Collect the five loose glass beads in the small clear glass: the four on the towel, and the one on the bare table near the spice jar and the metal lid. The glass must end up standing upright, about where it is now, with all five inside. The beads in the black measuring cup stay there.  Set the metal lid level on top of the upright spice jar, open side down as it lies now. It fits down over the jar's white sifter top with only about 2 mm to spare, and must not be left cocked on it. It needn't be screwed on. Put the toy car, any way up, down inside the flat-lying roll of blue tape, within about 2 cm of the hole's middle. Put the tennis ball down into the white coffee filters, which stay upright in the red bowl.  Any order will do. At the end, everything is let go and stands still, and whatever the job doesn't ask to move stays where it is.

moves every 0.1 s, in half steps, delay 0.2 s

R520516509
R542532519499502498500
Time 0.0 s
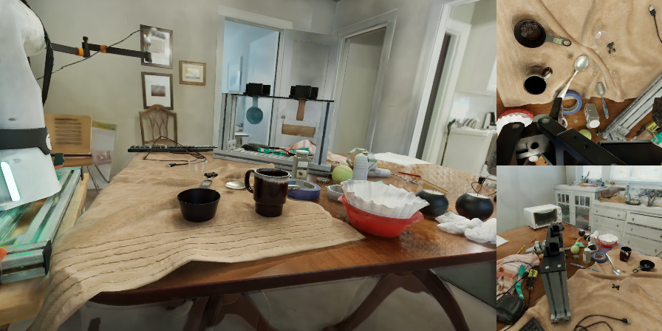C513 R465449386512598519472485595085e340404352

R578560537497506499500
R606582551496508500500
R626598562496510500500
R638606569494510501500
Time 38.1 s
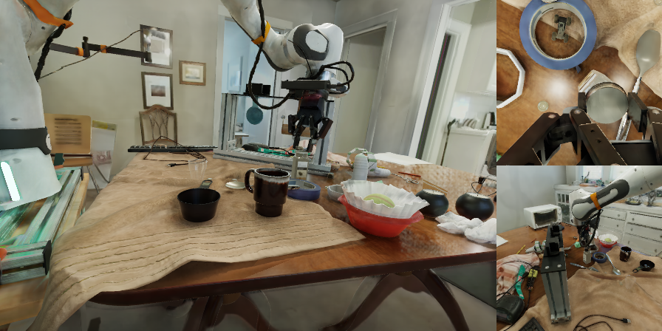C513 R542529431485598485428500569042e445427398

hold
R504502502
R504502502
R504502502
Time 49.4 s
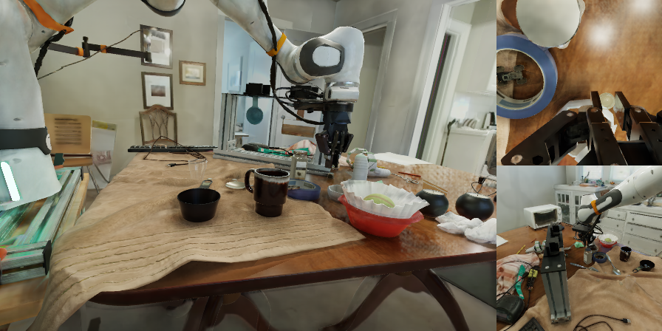C513 R560536419501600500585499553017e447431399

R290490417501476502490
R288490420503476501490
R288486425504476500490
R286482445503474498490
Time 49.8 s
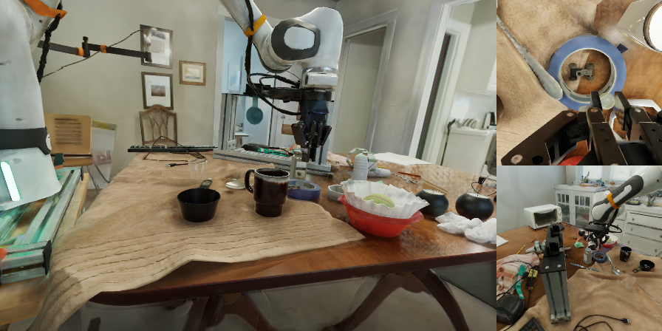C513 R539532407499600498580502559017e433412394

R284480465505474497490
R286480501505472497490
R289480530507470496490
R296482553507468496490
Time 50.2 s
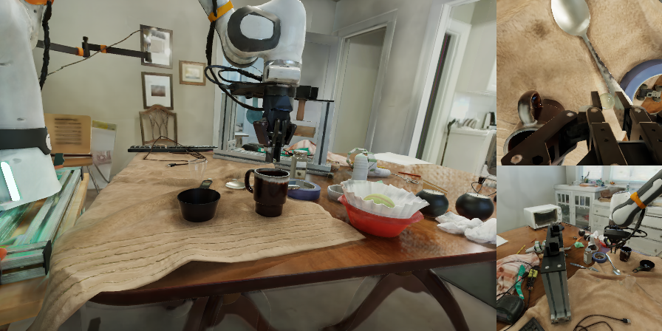C513 R514532398498600497574503567017e418400386

R303482568507470496490
R315494573507472496490
R328504571507474496490
R370522551507482496490
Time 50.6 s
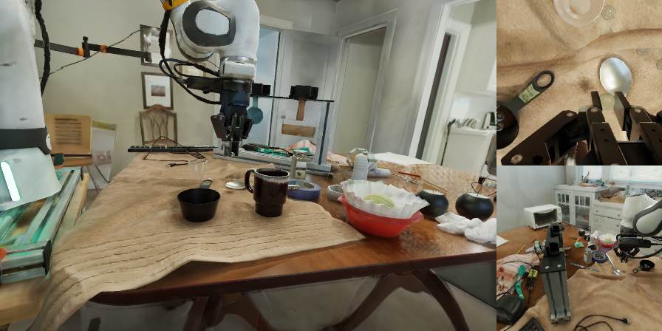C513 R488531405498600497563504578017e402392378

R409536532507490496490
R447530513504496495490
R470518504
R481508504
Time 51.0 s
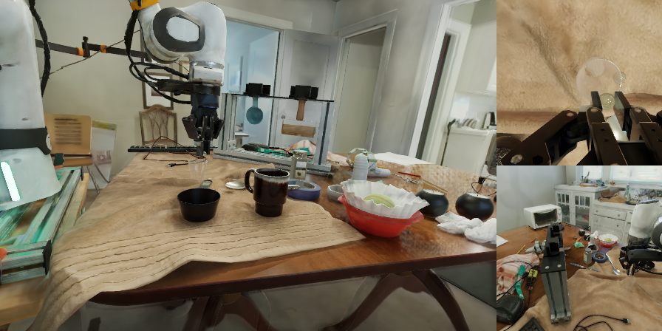C513 R470534413498600498556502583017e393390374

R487502506
R489502505
R489502505
R488502503
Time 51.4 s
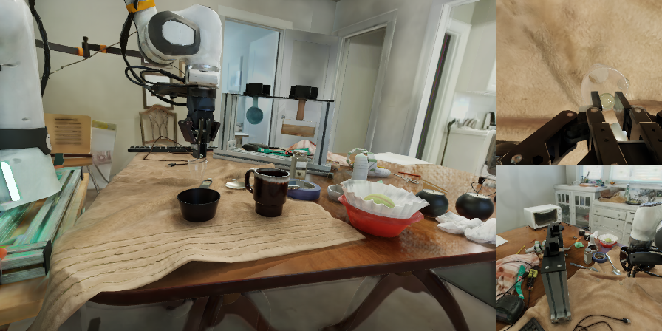C513 R469536413499600499556502583017e393390374

R489500505
R492498502
R497494502
R498494501
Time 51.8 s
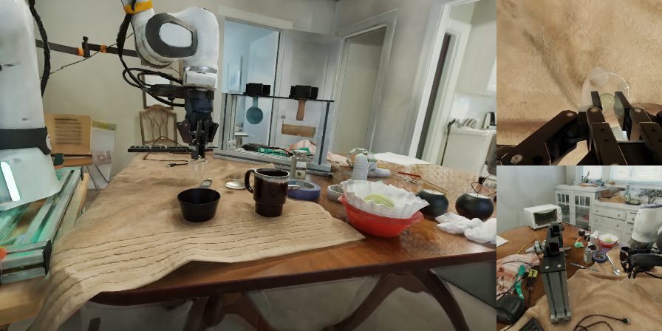C513 R468537413500600499555501583017e393390374

R500494500
hold
hold
hold
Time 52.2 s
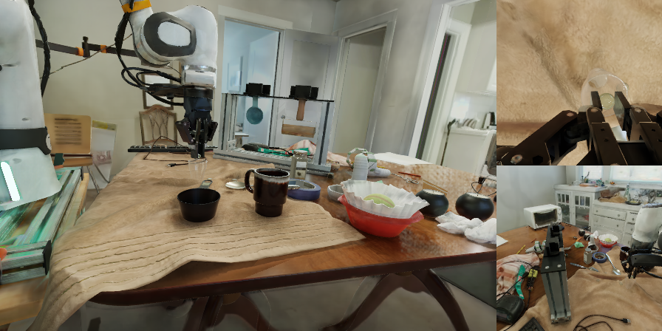C513 R467536413500600500555500583017e392390373

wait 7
R500510500
R500520500
R500526500
R503530501
R507528503
R508524505
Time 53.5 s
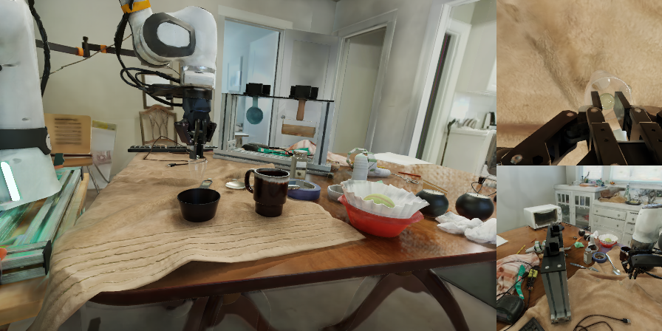C513 R466537413499600499555501583017e393390374

R509518506503500498514
R509514506
R509510506
R507508508503500498496
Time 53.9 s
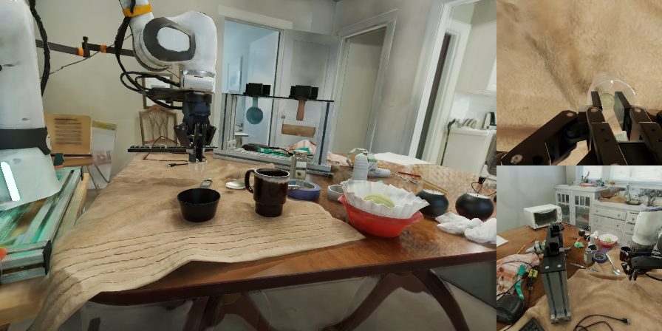C513 R466539413499600499555502583020e394391375

R506506506502500499489
R505502504503500501490
R503490505
R505478504
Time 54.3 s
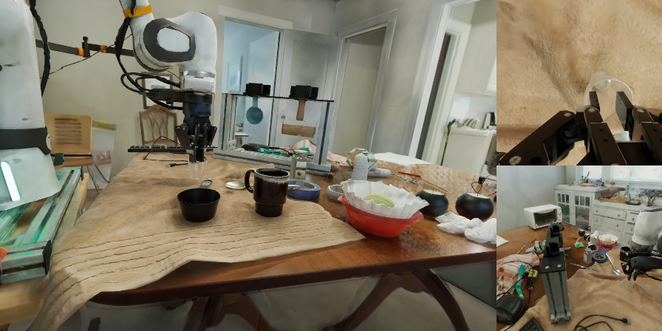C513 R467539413500600499556501583020e395391375

R525466511
R544454515
R581466526500480500517
R611482533501462502517
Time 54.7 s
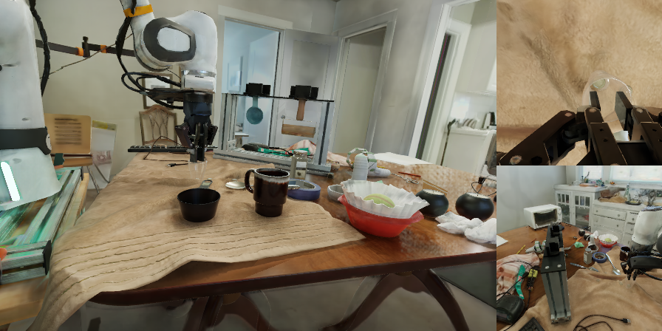C513 R468538413500600500556500583019e395391376

R639512540499450503513
R660540544498446504505
R653572540493454504500
R642594538493462504500
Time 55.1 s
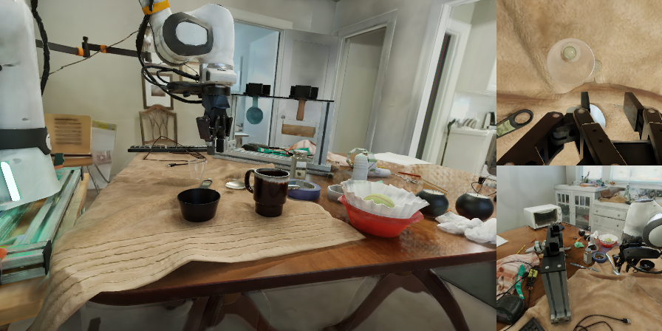C513 R482534418502600502543497590036e400392379

R602600525494474506500
R568596520496484505500
R542574515499490503500
R528550511
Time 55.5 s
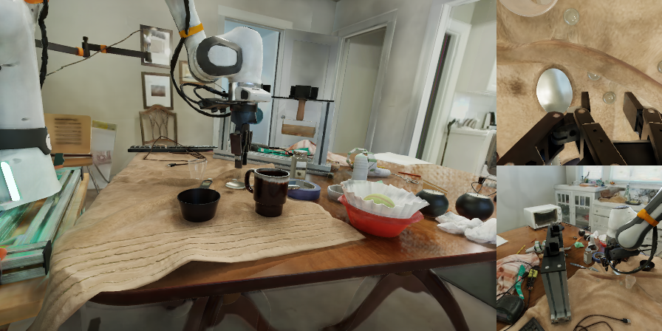C513 R498544422501600500527500596036e415400392

R521530511
R517516509
R517510509
R514508508
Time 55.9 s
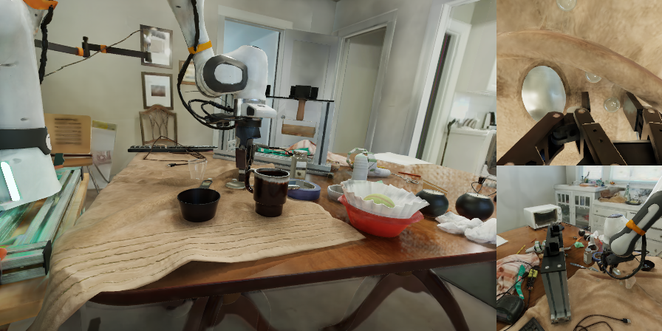C513 R501553423499600498525502597036e422405397

R514508508
R514508508
R514508508
R514506508
R514506508
R512504509
R510504505
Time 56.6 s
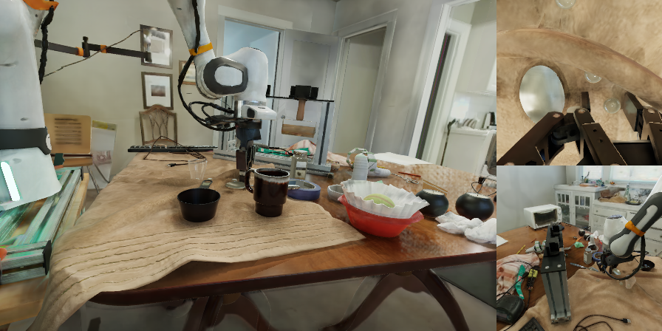C513 R501554423500600499525501597036e423406397

R508504505
R504502502
hold
hold
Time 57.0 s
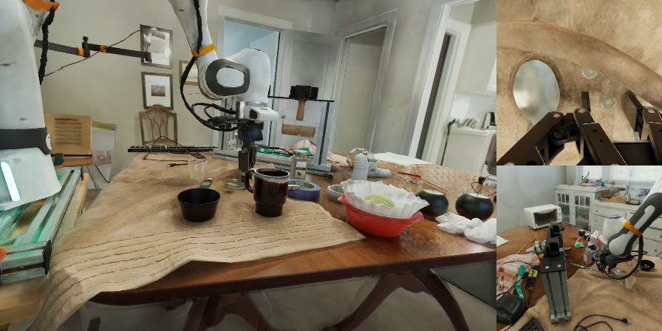C513 R502554424500600500523500597036e424406397

hold
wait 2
R499500498500502500464
R499502498500502500464
R499502498500502500467
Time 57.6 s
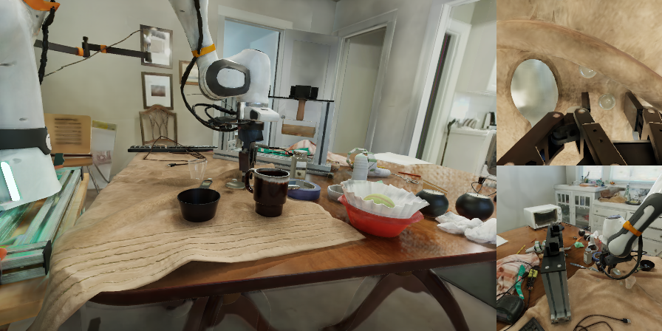C513 R503554424500600500523500597034e424407397

R496504498500500500476
R495502499498500501483
R495498499498500501483
R493476497498500501483
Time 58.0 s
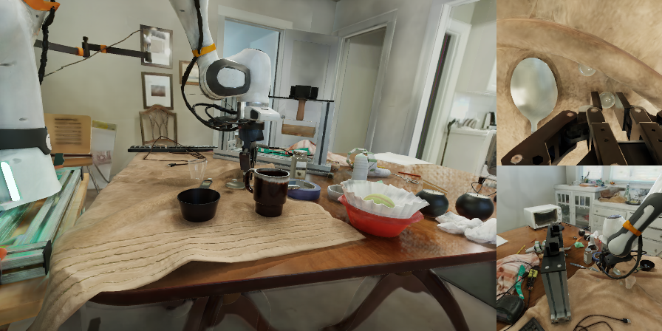C513 R503554424500600500524500597017e424406397

R491452496
R457418486498506501490
R420390476498512501490
R370384459498524501490
R331390448498534501490
R306412442499540503490
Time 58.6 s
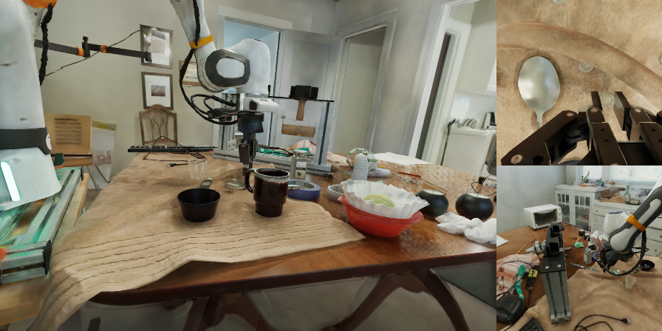C513 R501547424501600501526499596017e419402393

R299430442499542503490
R335470452501530502490
R377500462501518502490
R423510477501510502490
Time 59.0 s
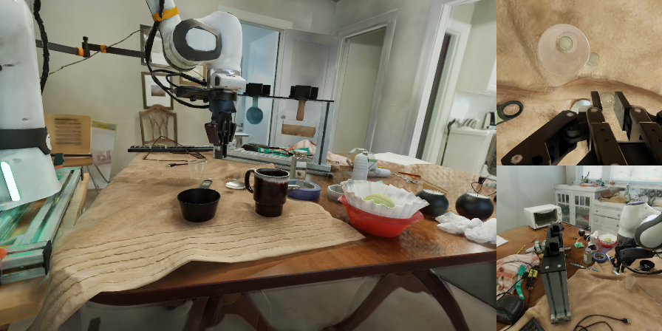C513 R480536417500600499543501590017e401393381

R458510488500506500490
R480504494
R488498496
R489496497
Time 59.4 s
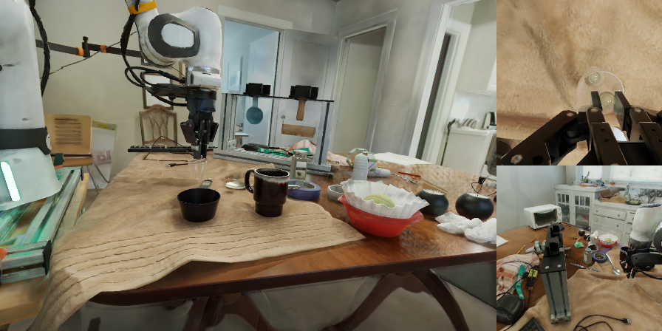C513 R469537414498600500547501588017e394391375

R489496497
R489496497
R492496498
R493496497
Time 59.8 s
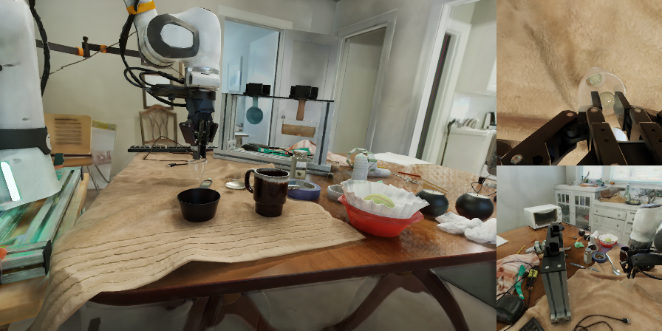C513 R468537414499600500548501588017e394391375

R496496498
hold
hold
hold
